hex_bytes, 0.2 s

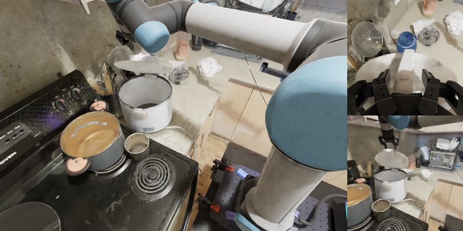R -135 312 644, 0 80 60, 100 3 -3, 55. Camera 885, 0 75 66, 100 0 0

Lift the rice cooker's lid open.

7AD7F76BF82A9937CC5B4
